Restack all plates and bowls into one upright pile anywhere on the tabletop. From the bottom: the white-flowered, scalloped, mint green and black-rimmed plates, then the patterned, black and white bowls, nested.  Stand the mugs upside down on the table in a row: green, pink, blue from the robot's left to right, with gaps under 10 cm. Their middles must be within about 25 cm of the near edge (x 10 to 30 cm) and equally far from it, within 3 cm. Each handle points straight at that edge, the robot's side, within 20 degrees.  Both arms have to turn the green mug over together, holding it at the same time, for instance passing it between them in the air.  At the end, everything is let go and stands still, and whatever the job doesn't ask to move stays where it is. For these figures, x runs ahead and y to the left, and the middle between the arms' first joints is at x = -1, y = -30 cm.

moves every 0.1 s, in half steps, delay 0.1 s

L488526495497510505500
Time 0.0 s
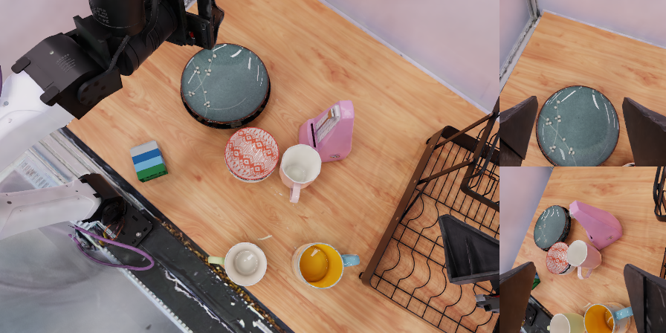C576 R566600258500529596581557482086 L481612350543529585590489458086

L475554489492520512500
L464578485490528519500
L464576478490536519500
L478558477494538515500
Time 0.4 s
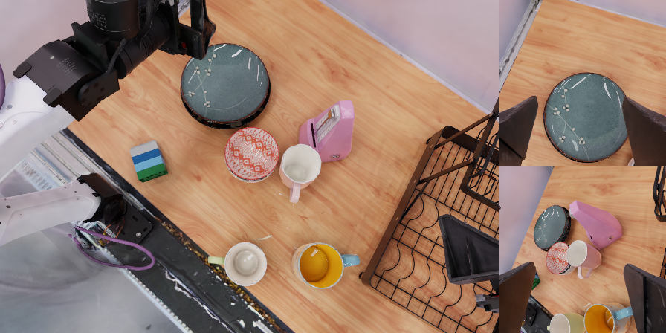C576 R566600258500529596581557482086 L475623349546538581588493453086

L483558473494542515500
L483562473493544516500
L484558474493540514500
L480564473492540515500
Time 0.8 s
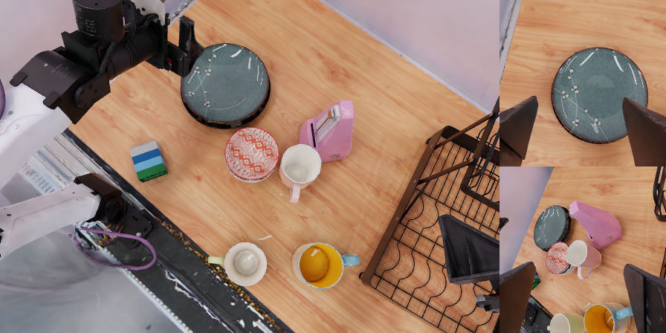C576 R566600258500529596581557482086 L471632348552545572582496443086

L480566470493542516500
L481558471494540515500
L480564470493542516500
L480568470492544515500
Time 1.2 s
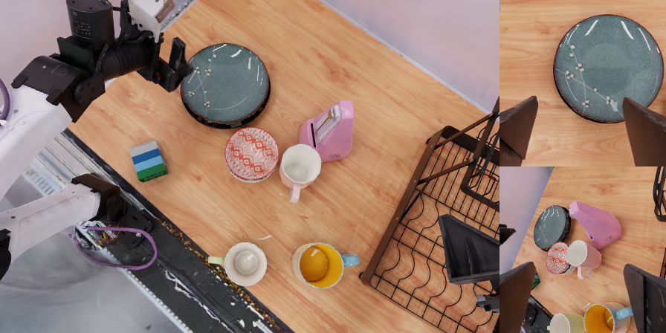C576 R566600258500529596581557482086 L465644345558554561572500431086

L483566473490540513500
L480576473487542516500
L478576471487544516500
L480568473490540513500
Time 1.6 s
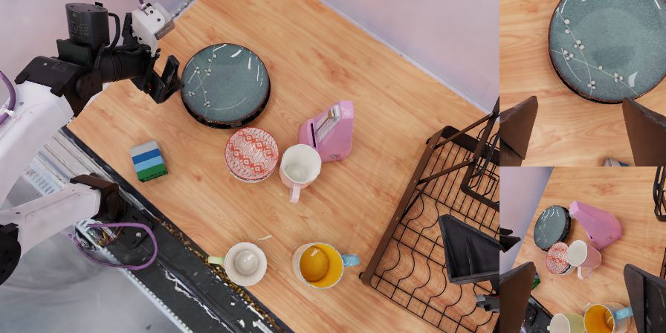C576 R566600258500529596581557482086 L460654343561562549561501421086

L479570468490540513500
L482564469491538511500
L484558472491536511500
L487550475491532508500
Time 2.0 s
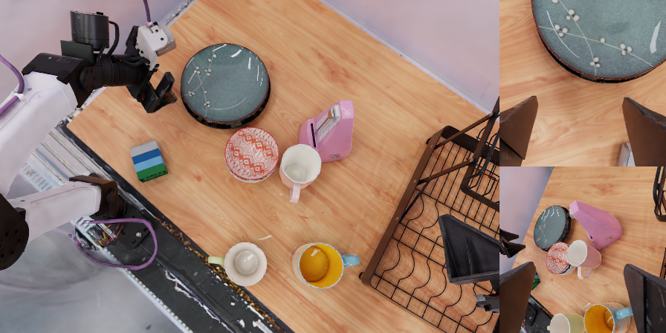C576 R566600258500529596581557482086 L455665340561570537550502414086

L492540475491528505500
L495530475493524501500
L496526477493520501500
L498522478493518498500
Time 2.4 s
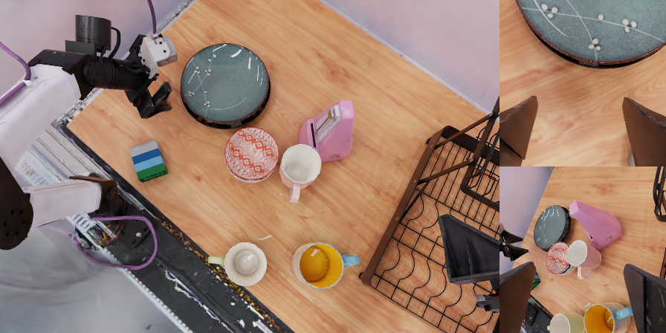C576 R566600258500529596581557482086 L453670339561574530543502410086

L500520479493516498500
L500520479492514496500
L500520479490514498500
L500518479492514496500
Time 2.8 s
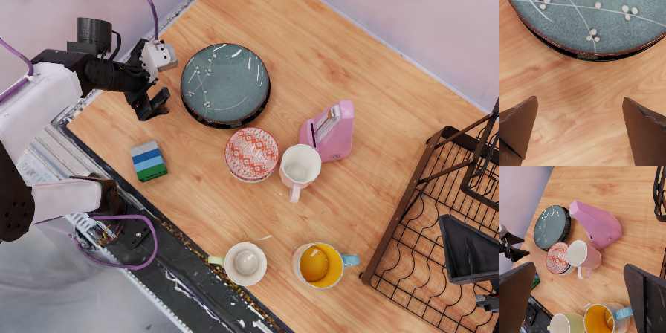C576 R566600258500529596581557482086 L452673339560575527537503407086

L502512480492510496500
L506504482492508494500
L509502482494506492500
L509500482494506492500
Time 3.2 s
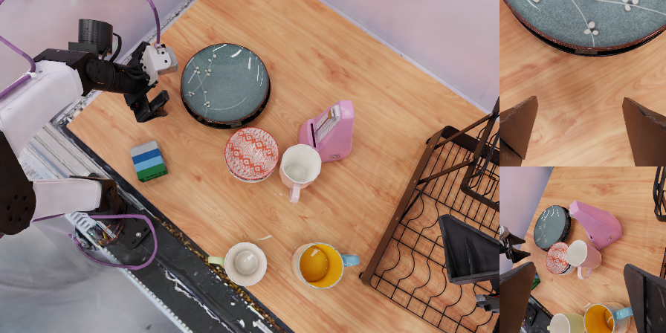C576 R566600258500529596581557482086 L451675338560577525535503406086

L509500482494506492500
L508500485494504492500
L507500486494504492500
L505500488493502495500
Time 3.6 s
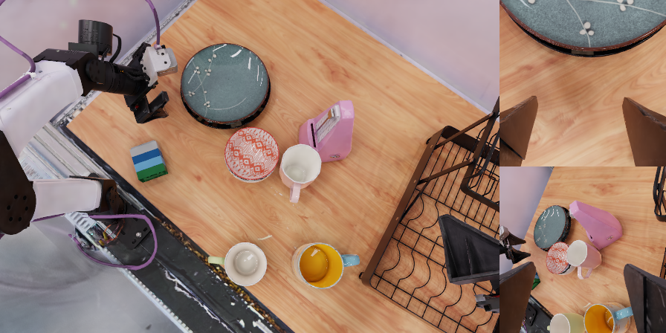C576 R566600258500529596581557482086 L451675337561576523534501406086

L504502492
L502502496
hold
hold
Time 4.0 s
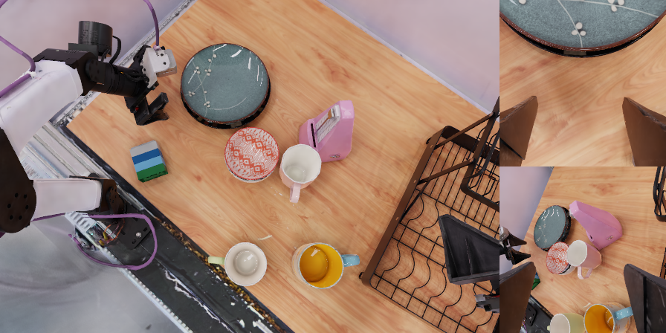C576 R566600258500529596581557482086 L452675336563575520533498406086

hold
L500498503
hold
hold
L500498503
L500498503
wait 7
L505516503501500504500
L511534504499498508500
L518542506499498511500
L522548505496498511500
L515536506498496510500
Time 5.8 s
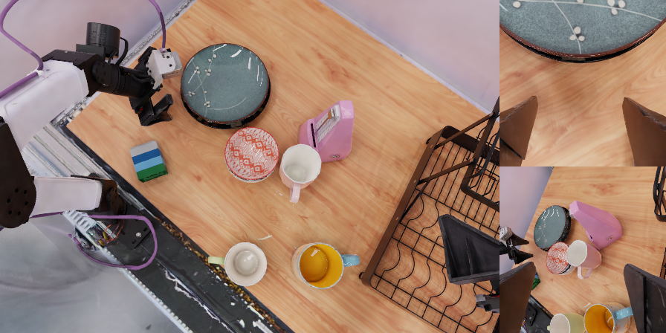C576 R566600258500529596581557482086 L455679336561577518532498405086

L515528511501494507500
L515522511501494504500
L516522510501496504500
L509520505
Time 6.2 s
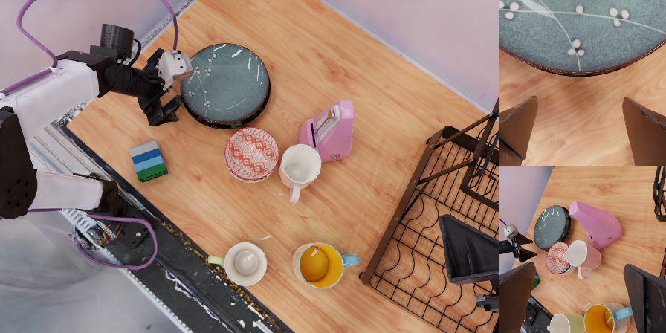C576 R566600258500529596581557482086 L457681337559578519533498405086

L509518505
L509516505
L514518504
L515520506
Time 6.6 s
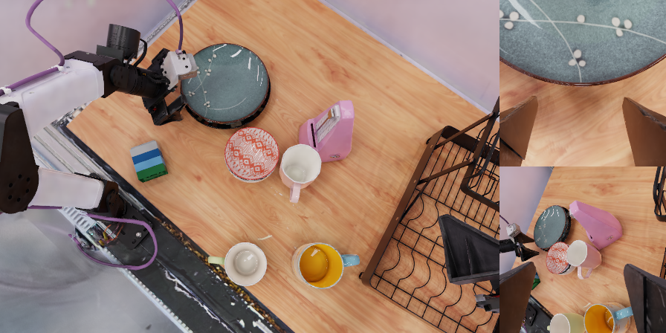C576 R566600258500529596581557482086 L459682338559579519533498406086

L509516505
L504512505
L500508503
L500508503
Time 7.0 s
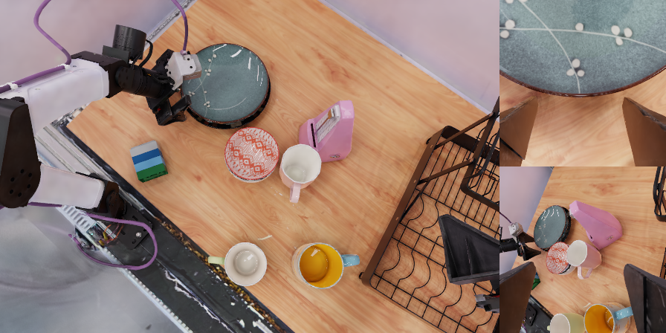C576 R566600258500529596581557482086 L460683338559579519533498406086

L500508503
L500508503
L500508500
L500508497
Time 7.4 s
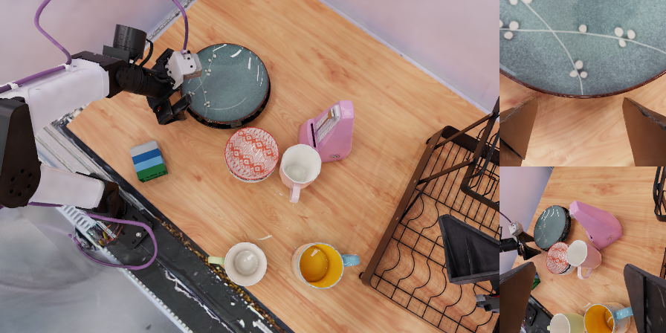C576 R566600258500529596581557482086 L461684339558579520534499406086

L499506496
L499504498
hold
hold
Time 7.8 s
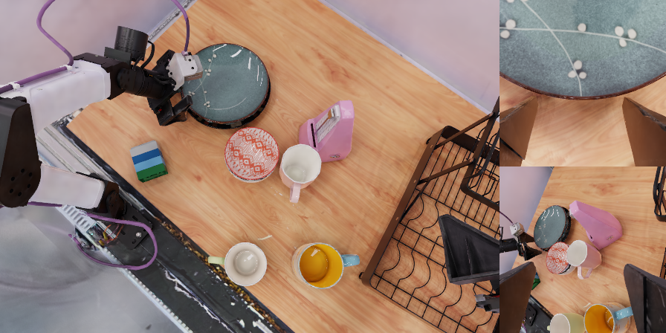C576 R566600258500529596581557482086 L461684339558579520534499406086

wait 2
L510500502
L521500506
L533498511
L544496518
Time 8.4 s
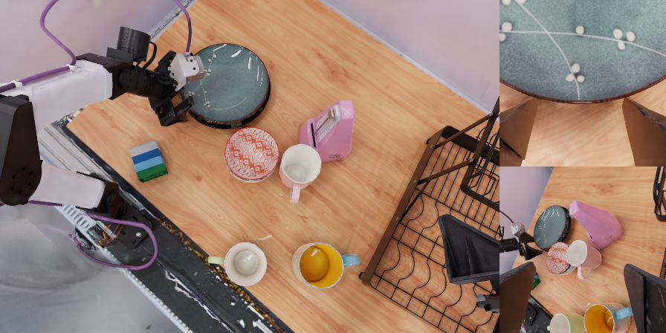C576 R566600258500529596581557482086 L462686338557580518533498406086

L544488528
L548480533506498498500
L553476532506502495500
L547476528506504492500
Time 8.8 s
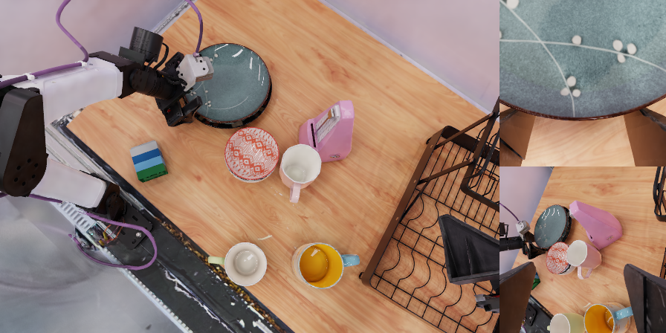C576 R566600258500529596581557482086 L465687339553583518536498407086

L546474527507504489500
L545474525508504488500
L547474528508504488500
L551474530508504488500
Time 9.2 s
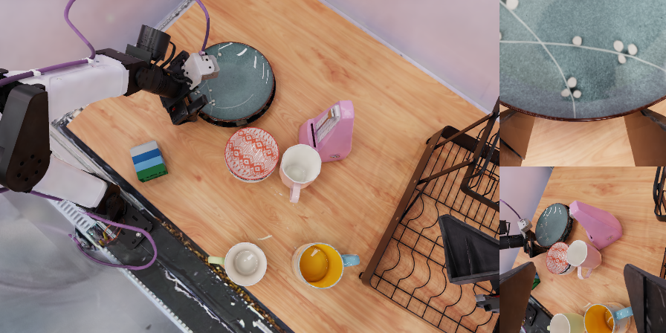C576 R566600258500529596581557482086 L467687339552584518536497407086

L553474532508506488500
L548474530508506488500
L543474527508506488500
L536474525510504487500
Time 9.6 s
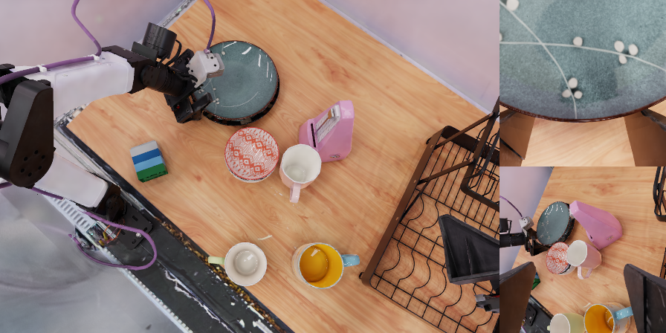C576 R566600258500529596581557482086 L469687340552584517536497407086

L535474523510504487500
L535474523510504487500
L535474523510504487500
L532474523508504488500
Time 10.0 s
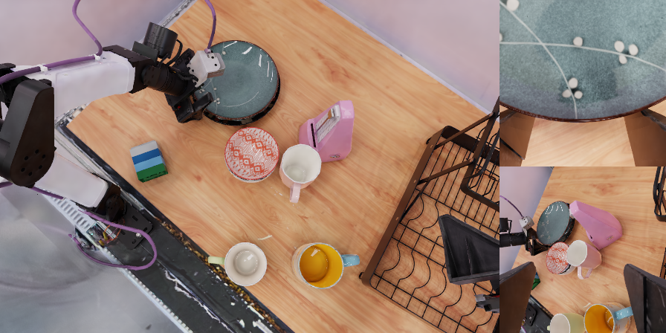C576 R566600258500529596581557482086 L469687340552583517537497407086

L529476523509506489500
L524478519509506489500
L517480514508504491500
L509486511505502493500
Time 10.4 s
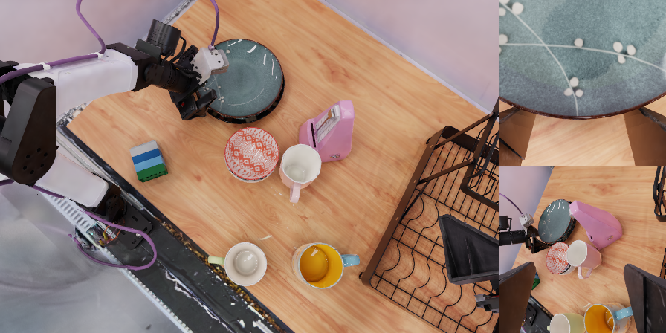C576 R566600258500529596581557482086 L473686342555581519535498406086

L504490507
L502492506
L500494503
L497496503
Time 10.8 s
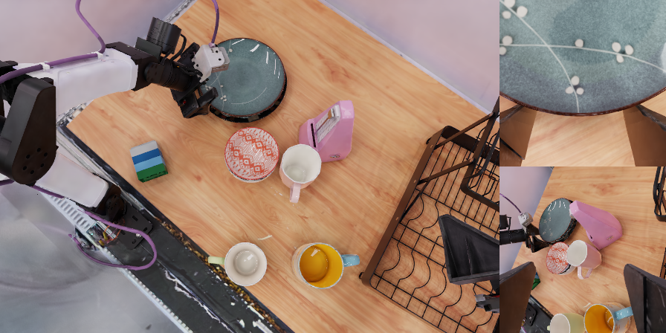C576 R566600258500529596581557482086 L474685343557580519534498406086

L496498501
L496498501
L496498501
L496498501
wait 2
L519498507
L541498515
L566496526
L585502530
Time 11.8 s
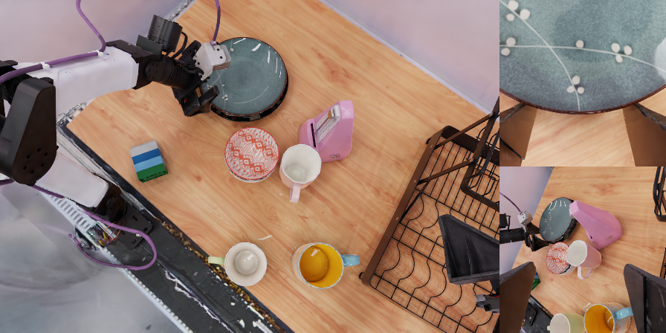C576 R566600258500529596581557482086 L477683345558579519533499406086

L591510531
L584522526497496505500
L576530522495494509500
L577528524495492509500
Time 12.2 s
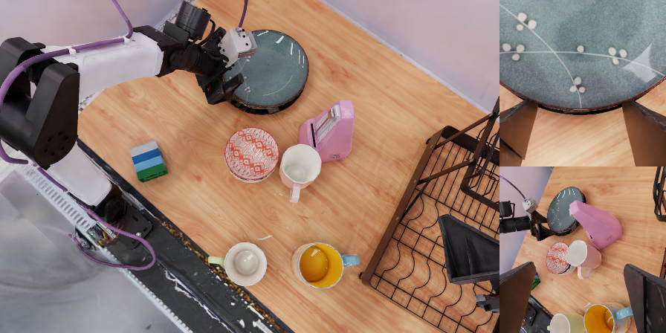C576 R566600258500529596581557482086 L492680351561577519530499405086

L576528525496492511500
L576528522495492509500
L575528521496492511500
L574530519495490512500
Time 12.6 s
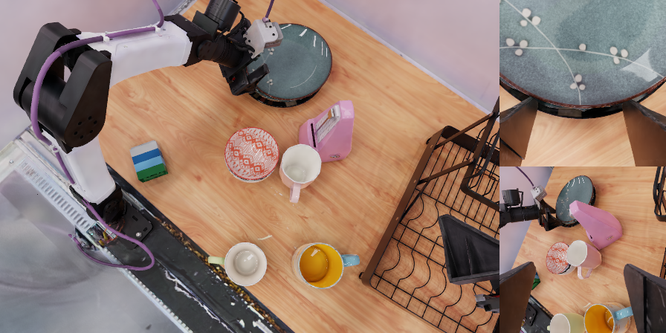C576 R566600258500529596581557482086 L506680356562576519530500405086

L574532519493490514500
L571534519493490514500
L545536510493490514500
L534536506494490515500
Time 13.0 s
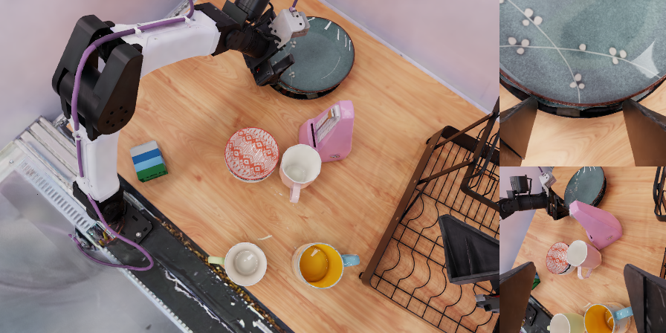C576 R566600258500529596581557482086 L518679361562576519530499405086

L523540502493490516500
L521544503494490518500
L523548502493492516500
L515556496493492519500
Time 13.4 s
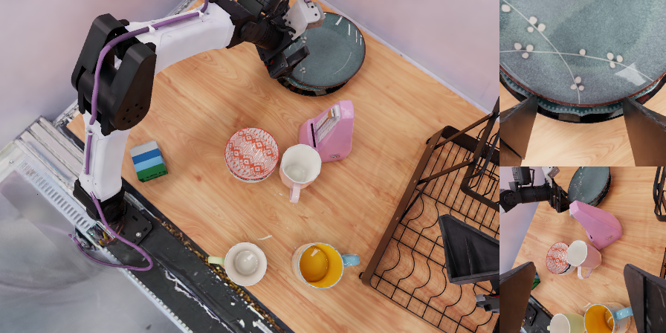C576 R566600258500529596581557482086 L527676364564574520530500405086

L499566493490490522500
L482570491489488525500
L477570491488488526500
L478570490488488526500
